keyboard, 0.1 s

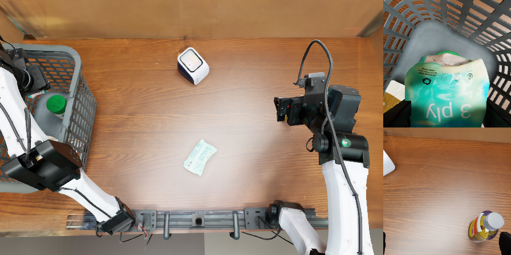R 296 626 303, -8 65 75, 100 1 10, 95. L -468 650 354, -19 94 28, 89 5 45, 53. Camera 896, 0 95 33, 100 0 0

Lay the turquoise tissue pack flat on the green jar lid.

L> a4 f11 w2 l1 x3
